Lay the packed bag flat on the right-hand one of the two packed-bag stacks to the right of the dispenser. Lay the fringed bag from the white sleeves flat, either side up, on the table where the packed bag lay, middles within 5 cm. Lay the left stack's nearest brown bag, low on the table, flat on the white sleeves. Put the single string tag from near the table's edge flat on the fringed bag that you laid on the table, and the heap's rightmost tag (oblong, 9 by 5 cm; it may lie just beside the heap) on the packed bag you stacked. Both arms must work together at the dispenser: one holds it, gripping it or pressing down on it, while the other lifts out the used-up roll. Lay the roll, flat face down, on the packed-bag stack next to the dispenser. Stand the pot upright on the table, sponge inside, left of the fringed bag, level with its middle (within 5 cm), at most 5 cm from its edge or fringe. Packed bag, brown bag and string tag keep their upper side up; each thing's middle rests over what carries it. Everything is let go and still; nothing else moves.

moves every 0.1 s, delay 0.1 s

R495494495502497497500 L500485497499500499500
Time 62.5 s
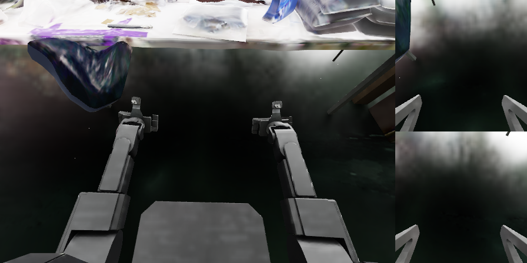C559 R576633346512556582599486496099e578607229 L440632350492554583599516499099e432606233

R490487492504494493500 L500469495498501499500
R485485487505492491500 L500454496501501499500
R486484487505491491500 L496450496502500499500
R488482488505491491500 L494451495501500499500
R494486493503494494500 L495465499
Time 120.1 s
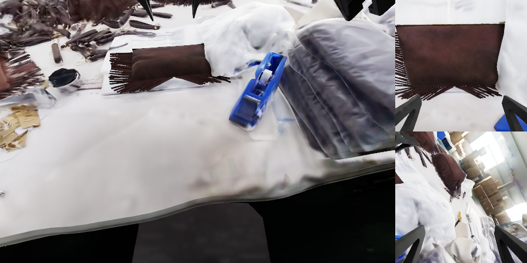C559 R555508336469510595549417525084e639500257 L486542362498598520599499514099e432482307

B516512498
B516512497
B516512497
B517512497
B517512497
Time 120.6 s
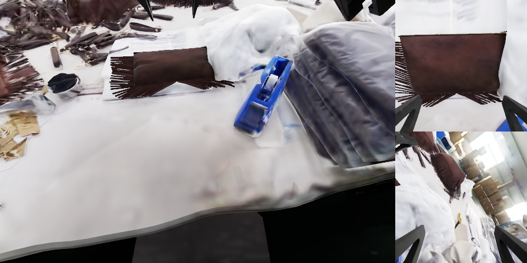C559 R553509336469510594549417525084e637501257 L484543362498598520599499514099e430483307

B517512498
B517512498
B517512497
B516512497
B512509498
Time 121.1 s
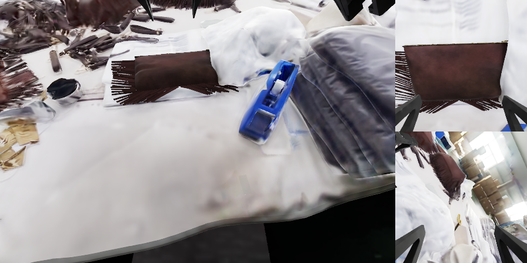C559 R553511337469510594549417525084e638502258 L485544363498598520599499514099e431484308

B508506499
B505503499
hold
hold
hold
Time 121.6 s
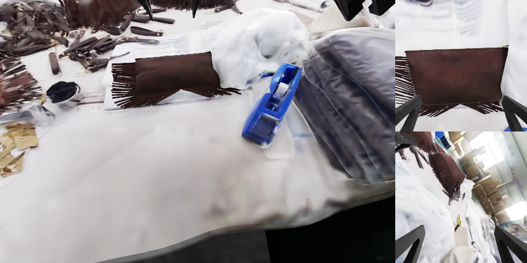C559 R554510336469510594549417525084e638502257 L485543362498598520599499514099e433485308

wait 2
L502511510499499500500
L505522519498498500500
L506524519498498500500
L507524519498498501500
L505524524498498501500
L506529527497497501500
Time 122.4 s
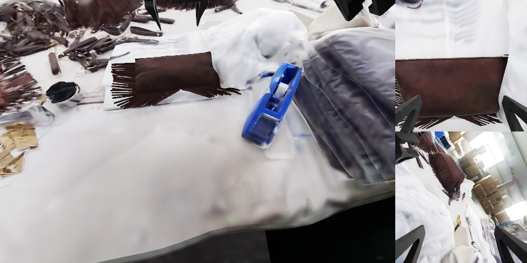C559 R554510336469510594549417525084e638502257 L489553371500599517599498515099e439491311

L503523518498497501500
L502522518499497501500
L503523522499499501500
L505529524497498501500
L503533516498497502500
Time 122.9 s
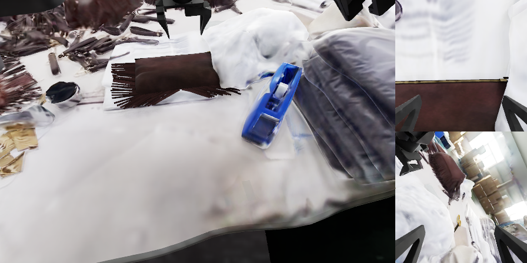C559 R554510336469510594549417525084e638502257 L492566380500599512599498516099e448499315

L499531513500497502500
L497530506
L498530503
L502522494
L504512489
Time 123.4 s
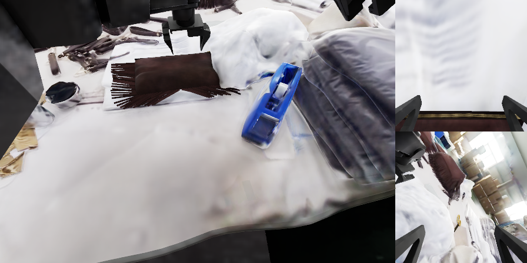C559 R554510336469510594549417525084e638502257 L491580383498599511598500521099e453508317

L509504482500505500500
L513501476500508499500
L510499473499510499500
L513499469499512499500
L515499467499513500500
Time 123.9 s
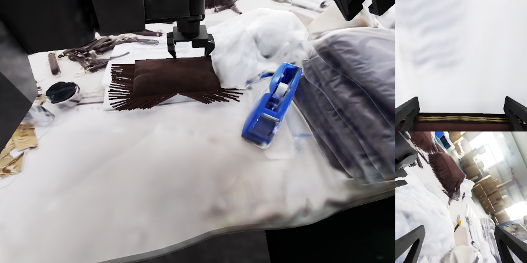C559 R554510336469510594549417525084e638502257 L496582373498599513600501509099e448509317

L516498465499514499500
L513498465499513499500e483503498
L511498465499513500500e483504498
L511499466500514499500
L509502464500514500500
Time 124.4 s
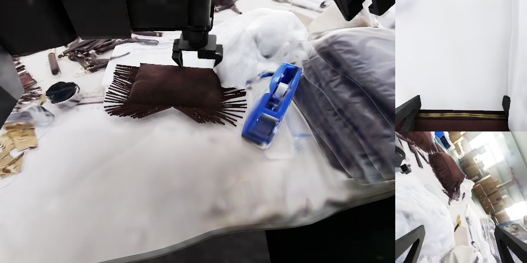C559 R554510336469510594549417525084e638502257 L502581357501599512599500488099e442509316

L506501464499513500500
L505501465499514500500
L504500465500514500500
L502499466501514500500
L500500465500514500500
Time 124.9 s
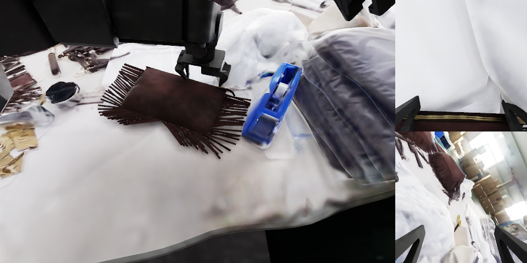C559 R554510336469510594549417525084e638502257 L506581341505599511594499467099e438509315

L498500465500514501500
L496500465501515501500
L496500465501515501500e488501497
L493501465500514501500e487503497
L494503464499514500500
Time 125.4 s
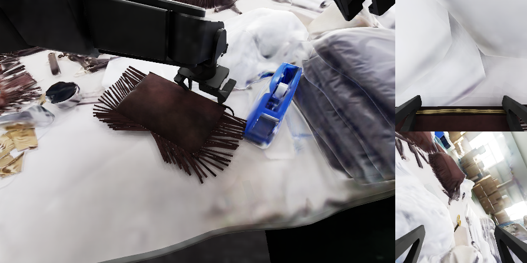C559 R554510336469510594549417525084e638502257 L506580326507599511584500446099e433508314

L493505463499515500500
L490507463499514501500
L487507463499514502500
L485506462498515502500
L482506462498515502500
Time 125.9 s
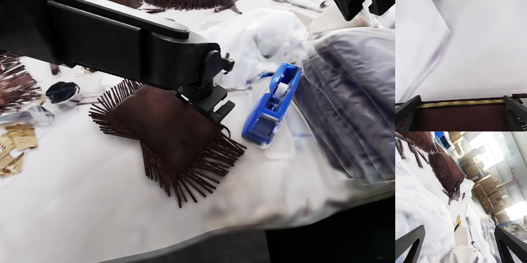C559 R554510336469510594549417525084e638502257 L504581311511599510569499428099e429508313

L480506463499515502500
L479505465498514503500
L480505467498512503500
L481505473499510502500e487502495
L482505476498509502500e487503495
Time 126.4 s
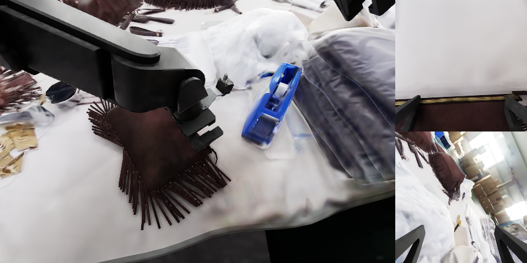C559 R554510336469510594549417525084e638502257 L498581298512599509552501414099e424506311

L483505478497507502500
L484505479498508502500
L487505483498505502500
L489504489498502502500
L494494494
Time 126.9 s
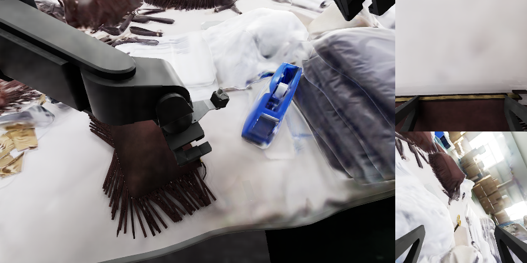C559 R554510336469510594549417525084e638502257 L494581293513599507544500410099e421505309

L495483495
L496475499
L498470506
L486478514501499499484
L476485522501499499484
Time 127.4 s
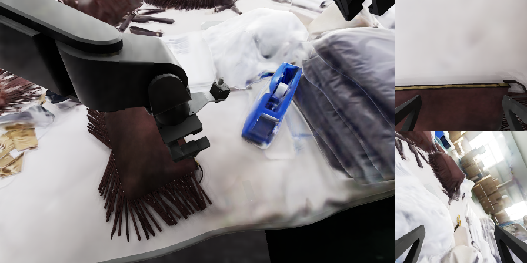C559 R554510336469510594549417525084e638502257 L492573292511599504540499408092e416500306

L476491524501496500492
L476493527502495500483
L473496526501498500483
L466496530501496501491
L466496532502495501483
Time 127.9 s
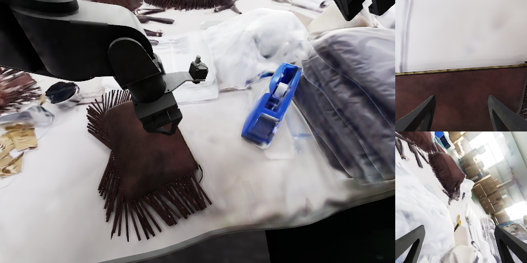C559 R554510336469510594549417525084e638502257 L480570302512599503540498409065e402497296

L468496531502496501483
L467496530501496501491
L467496531501496500483
L467495531502496500483
L466496530502496501491
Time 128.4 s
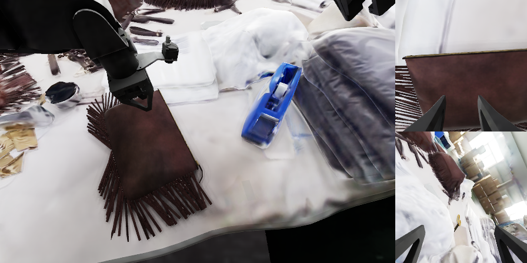C559 R554510336469510594549417525084e638502257 L467568315512599503540498408028e391497287

L466496530501496501483
L468496528501496501483
L470496525501496501491
L475497520501497501500e496492491
L483498513501496501500e499490495
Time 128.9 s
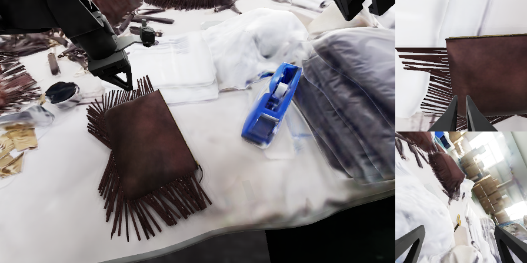C559 R554510336469510594549417525084e638502257 L456567325512599504541498409011e387497283

L485497510501497501489
L487498509501499500489
L485499510
L486498509
L487499508
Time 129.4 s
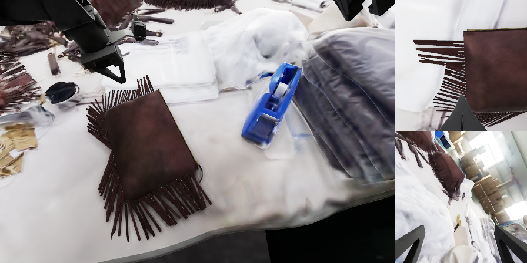C559 R554510336469510594549417525084e638502257 L452566329512599504541499409000e387495282

L488499507
L488499507
L487499507
L490499505
L492499503e500494497
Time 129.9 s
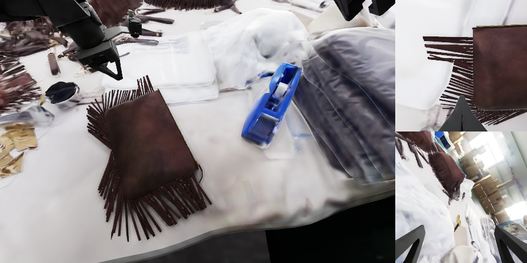C559 R554510336469510594549417525084e638502257 L450566332512599505542499409000e387495281

L493499502e500494497
L494498502
L496499502
L496499501
L497499501
